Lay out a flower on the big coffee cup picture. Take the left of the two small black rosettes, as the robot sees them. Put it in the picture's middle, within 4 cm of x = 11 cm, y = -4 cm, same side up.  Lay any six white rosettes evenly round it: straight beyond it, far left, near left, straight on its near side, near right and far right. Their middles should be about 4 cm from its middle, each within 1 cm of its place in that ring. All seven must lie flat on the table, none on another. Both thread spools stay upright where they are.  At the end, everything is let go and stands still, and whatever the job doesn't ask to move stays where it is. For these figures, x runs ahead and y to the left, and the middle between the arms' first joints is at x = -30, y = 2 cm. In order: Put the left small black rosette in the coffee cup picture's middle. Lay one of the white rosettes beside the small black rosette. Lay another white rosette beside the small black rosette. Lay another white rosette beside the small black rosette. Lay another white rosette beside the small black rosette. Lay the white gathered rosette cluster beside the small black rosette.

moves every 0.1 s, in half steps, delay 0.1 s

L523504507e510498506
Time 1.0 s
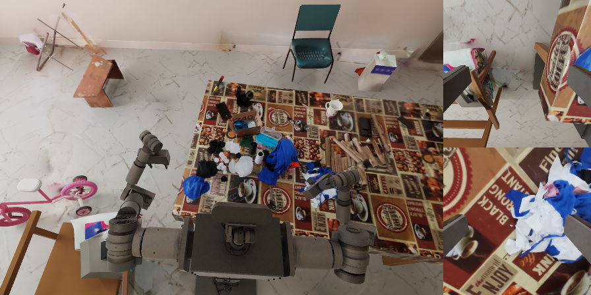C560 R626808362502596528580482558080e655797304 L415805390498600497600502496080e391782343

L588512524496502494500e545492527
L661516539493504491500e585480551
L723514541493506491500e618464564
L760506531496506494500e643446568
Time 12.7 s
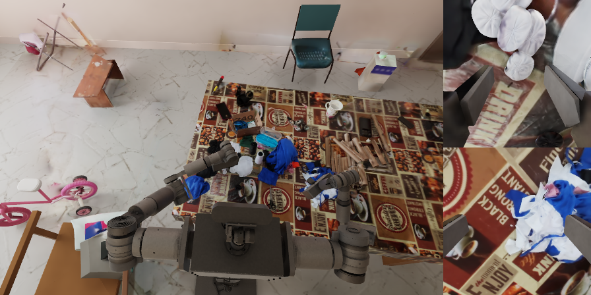C560 R626808362502596528580482558080e655797304 L510833398501600501595499531038e444771354

L499522497
L498520499
L499514497
L498506499
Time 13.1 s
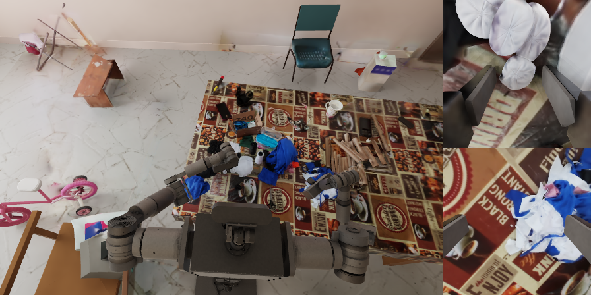C560 R626808362502596528580482558080e655797304 L509837398501600499595499532038e444772354

L500504500
L500502500500500500480
L500500500500500500480
L500500500500500500490
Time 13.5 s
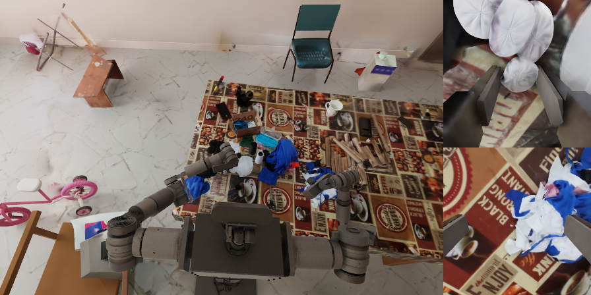C560 R626808362502596528580482558080e655797304 L509837398501600500595500532028e444772353

L500502500500500500491
L500502500500500500491
L500488500
L501476503
L500458504
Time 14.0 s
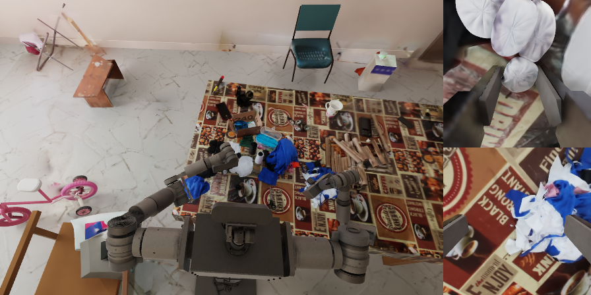C560 R626808362502596528580482558080e655797304 L509836398500600499595500532027e444772354

L501442503
L503464503
L503490503
hold
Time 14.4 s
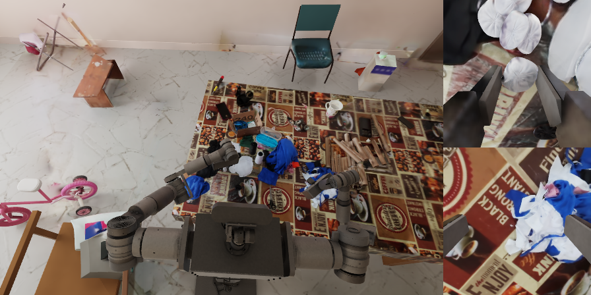C560 R626808362502596528580482558080e655797304 L509829398500600500595500531027e445769355

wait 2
L508502492501498498490e502504496
L531506472500492496490e508510490
L557512446499486493490e520516482
L577512424498482490490e530520476
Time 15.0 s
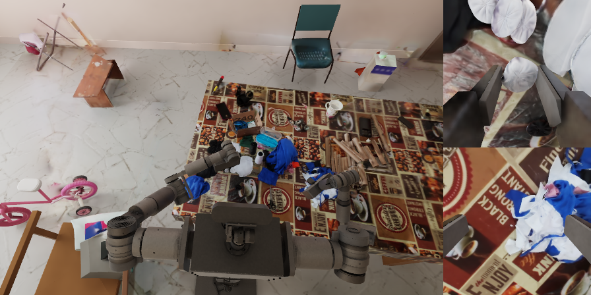C560 R626808362502596528580482558080e655797304 L515830393503600500592497538027e447771353

L588510409494478489490e534522471
L588508402492478488490e535522469
L580504408494482489490e531520472
L562500424495486491490e525516476
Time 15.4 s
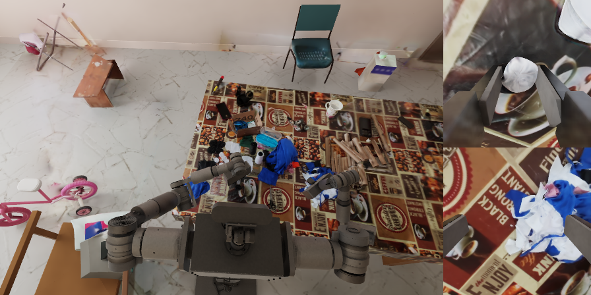C560 R626808362502596528580482558080e655797304 L533831374512599497583492554027e452775348

L537498453495492496490e517508485
L515500480e507504494
L504500495
hold
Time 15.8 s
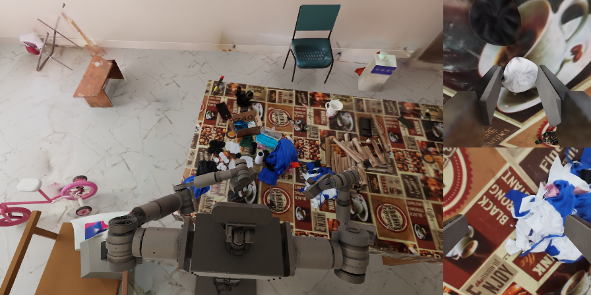C560 R626808362502596528580482558080e655797304 L538831368514599495581491557027e455777346

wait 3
L499510502
L497520503
L497518503
L497518501e502520479
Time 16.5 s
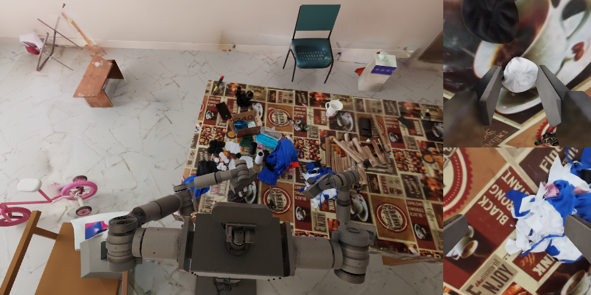C560 R626808362502596528580482558080e655797304 L539833368515599495581490557027e455778345

L497518501e504524476
L500512494
L503506497
L502506501
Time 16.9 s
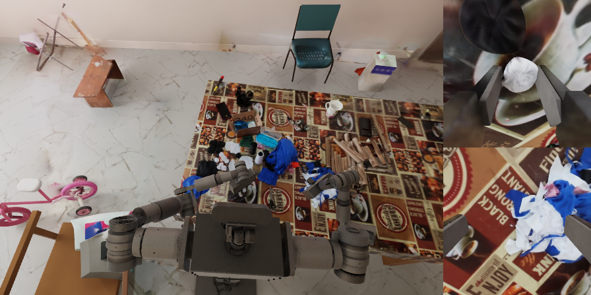C560 R626808362502596528580482558080e655797304 L538836368514599495581491557027e456780342

L500502500501500498514
L500500500501500498506e499508491
hold
hold
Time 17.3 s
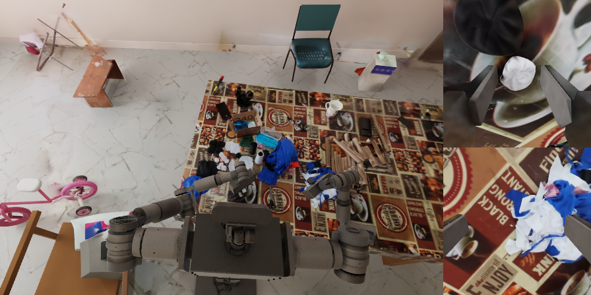C560 R626808362502596528580482558080e655797304 L538836368515599496581490557034e456781341

hold
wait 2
L500486500
L499470502
L501464503500500500514
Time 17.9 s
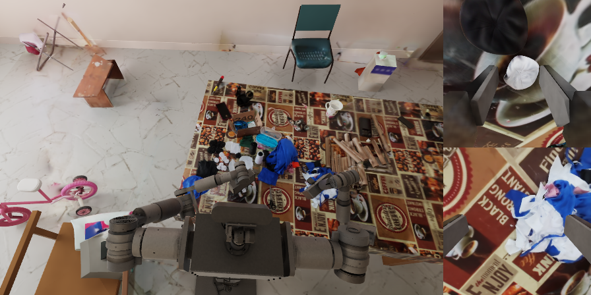C560 R626808362502596528580482558080e655797304 L538835368515599495581491557033e456781341

L503462503500500500514
L503478503
L501494503
hold
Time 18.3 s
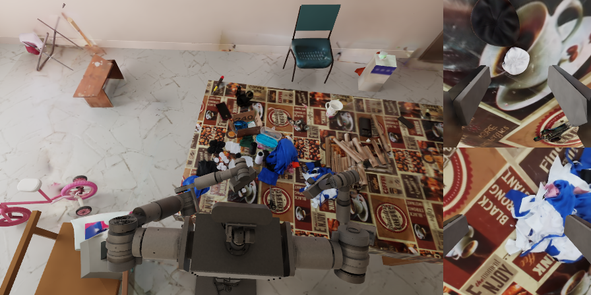C560 R626808362502596528580482558080e655797304 L538830369515599495581491558047e456778344

hold
L464506554502486505500e488492512
L380514662503454519500e466472540
L312512723504432528500e450454557
L336502670502444520500e457460547
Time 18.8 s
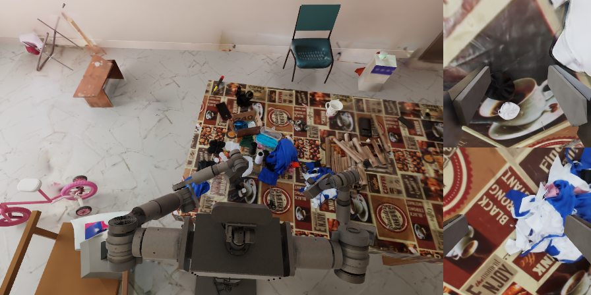C560 R626808362502596528580482558080e655797304 L523831389507600498568496574047e453775348

L425496571501476509500e480480522
L483498515
hold
hold
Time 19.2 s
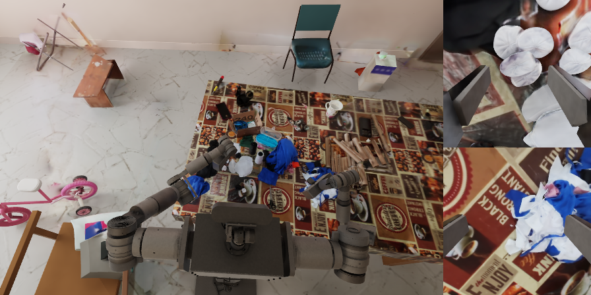C560 R626808362502596528580482558080e655797304 L506831405500600500553500585047e448770353

hold
L500504500500500500491
L498506499500498500491
L498506499
L498506499e479490515
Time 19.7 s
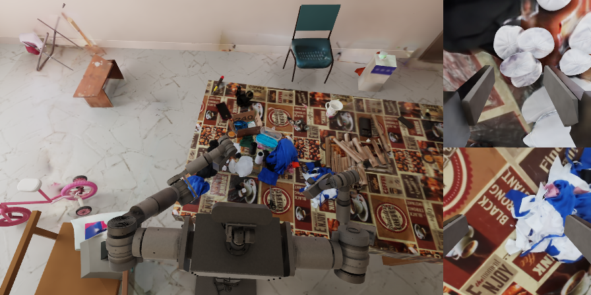C560 R626808362502596528580482558080e655797304 L506832405500600500553500585040e448770353

L498508499e475488518
L491506507502498501500
L497504503
L498504499
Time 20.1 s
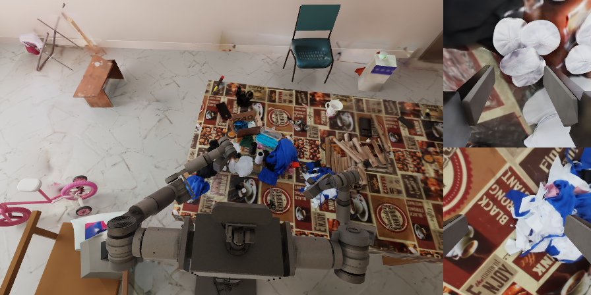C560 R626808362502596528580482558080e655797304 L507833404501600500552500585040e446769355

L498504499
L498506499
L498506499500498500500e491494507
L497506501e491494507
L495506502
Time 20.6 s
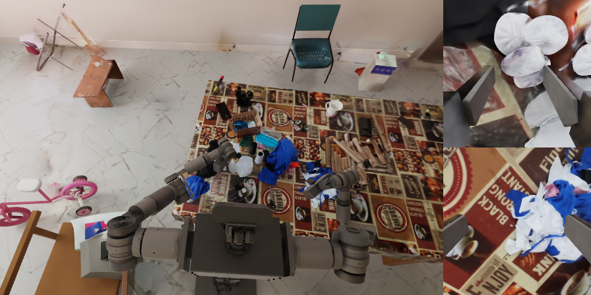C560 R626808362502596528580482558080e655797304 L507835404501600499551500586040e445769355

hold
L499500502
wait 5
L500500504500498500500
L500500504
L501500503500498500481
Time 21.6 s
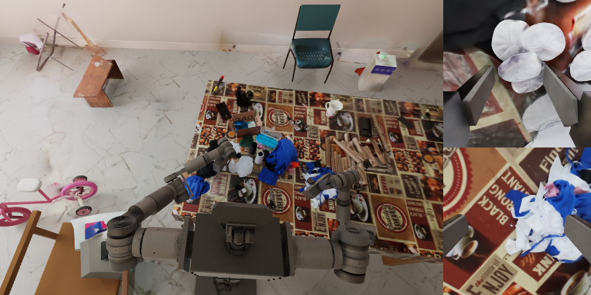C560 R626808362502596528580482558080e655797304 L506835405501600500551500586040e444769356

L500500500500500500481
L500498500500500500490
L500500500500500500490
L500500500500500500491
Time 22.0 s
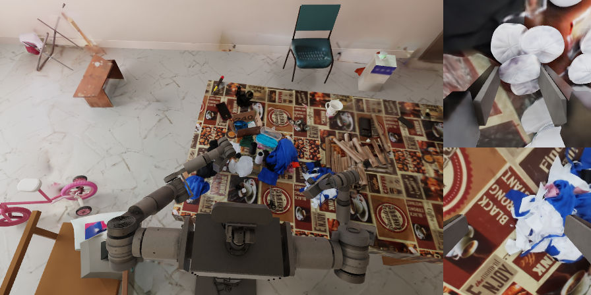C560 R626808362502596528580482558080e655797304 L506835405501600500550500587031e444769356

hold
L501492498
L501482498
L500474500
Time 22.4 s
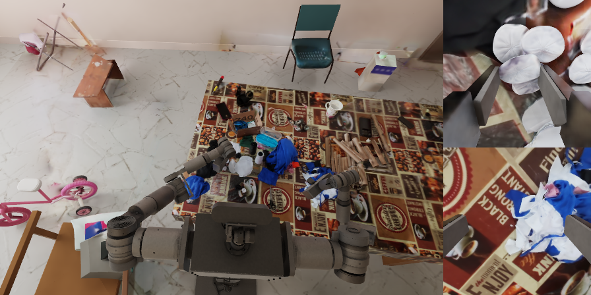C560 R626808362502596528580482558080e655797304 L506834405500600500550500587031e444768356

L502470501
L501482503
L501496503
hold
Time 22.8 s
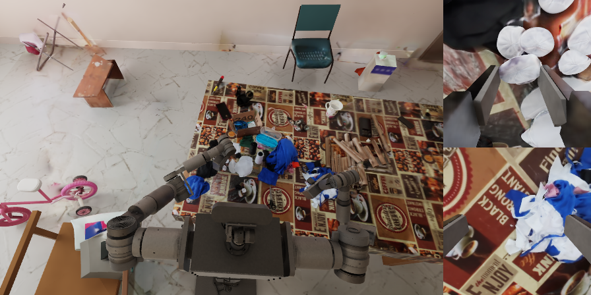C560 R626808362502596528580482558080e655797304 L506830405500600500550500587031e445768356

hold
L521506465499504502490e512514486
L565516391498512504490e538548455
L599514335500516500490e556570428
L583506359500514496490e547558435
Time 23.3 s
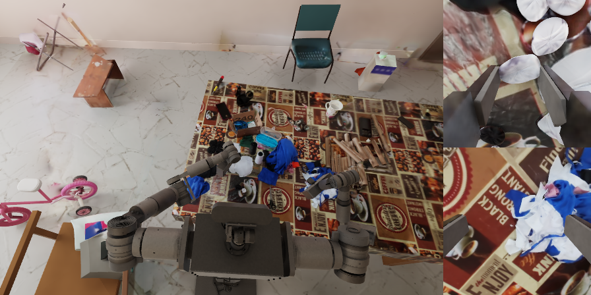C560 R626808362502596528580482558080e655797304 L514831392498600500553500585031e449772352

L539502432497508497490e522526468
L514500482
hold
hold
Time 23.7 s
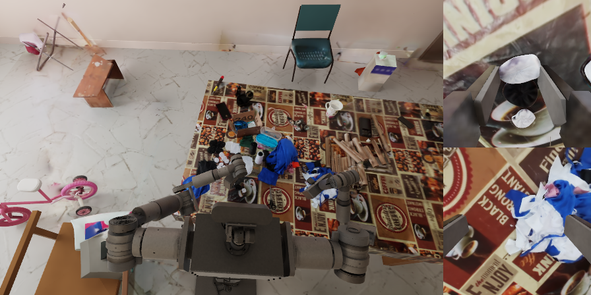C560 R626808362502596528580482558080e655797304 L522832378500600499558501582031e454779345

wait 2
L497512501
L493524501
L494522500
L496518498
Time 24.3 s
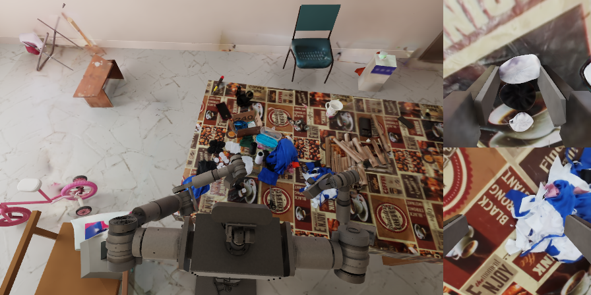C560 R626808362502596528580482558080e655797304 L522834378501600500558500582031e454779344

L498518499
L498514499
L498508499
L500504500501500498514
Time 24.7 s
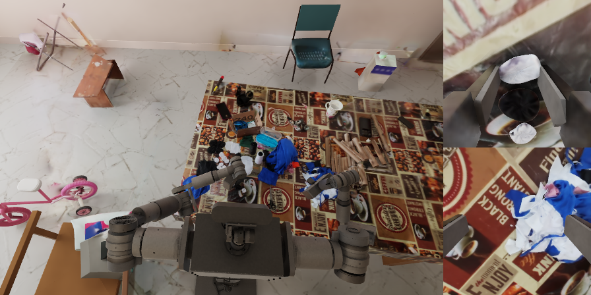C560 R626808362502596528580482558080e655797304 L522836378501600500558500582031e453780344

L500502500501500498506
hold
hold
hold
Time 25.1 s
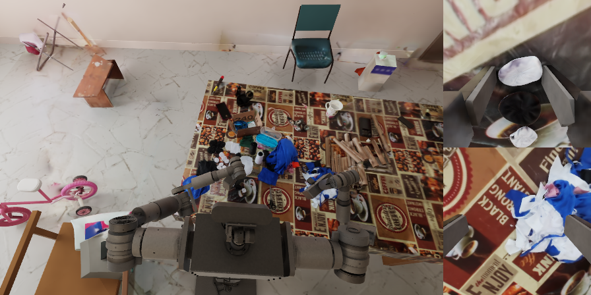C560 R626808362502596528580482558080e655797304 L522837378501600500558500582037e452781344

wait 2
L504484502
L506468500
L507446499500500500510
L504428500500500500510
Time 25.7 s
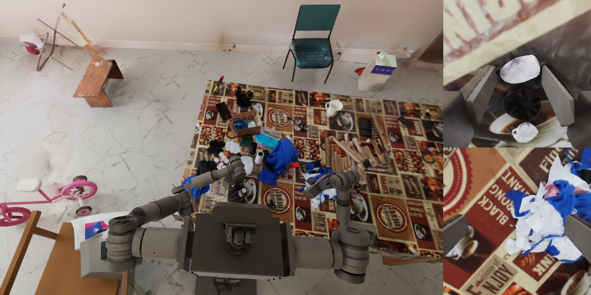C560 R626808362502596528580482558080e655797304 L521834378500600499558501582041e453780344

L506456502
L506488502
hold
hold
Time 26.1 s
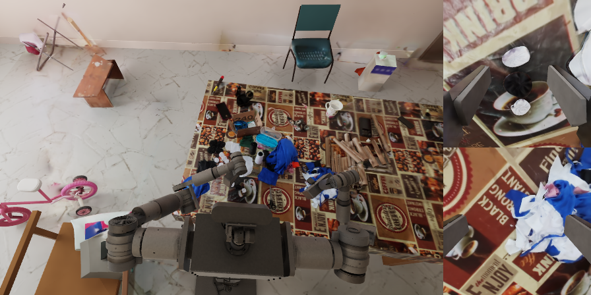C560 R626808362502596528580482558080e655797304 L522826379500600500558500582047e454775347

hold
L494506515500498500500e494494508
L478518554499488502500e480478526
L455528598498478504500e467456547
L437524625501472503500e459442557
L433512624504472502500e460444550
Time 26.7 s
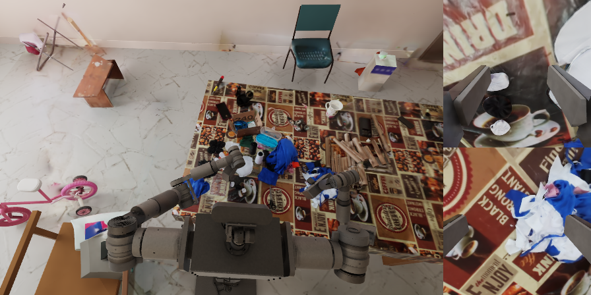C560 R626808362502596528580482558080e655797304 L518830391501600498549501587047e451771352

L449504587502480501500e473460534
L476498538502492501500e488482514
L494496510
hold
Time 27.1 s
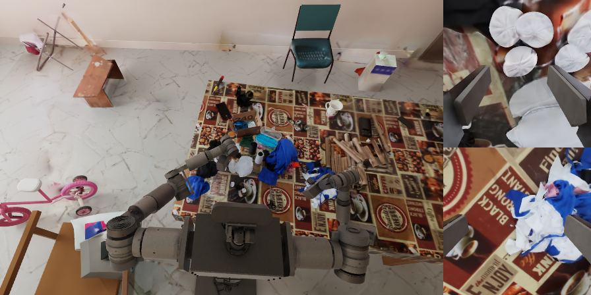C560 R626808362502596528580482558080e655797304 L509832405500600499538500592047e446764358

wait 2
L503512499500490500494
L505524498500480500494
L505522493498482499500
L505520493498492499500
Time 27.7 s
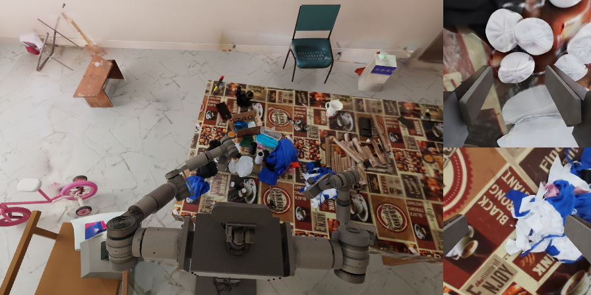C560 R626808362502596528580482558080e655797304 L509834406500600500530500596043e446764358

L503522499
L501516498
L501506498
L501502498500502500480
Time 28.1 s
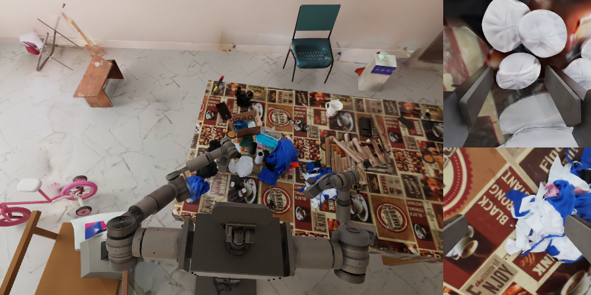C560 R626808362502596528580482558080e655797304 L509837406500600500527500596042e447766357

L501500498500502500480
L500500500500500500490
L500502500500500500491
L501502498500500500491
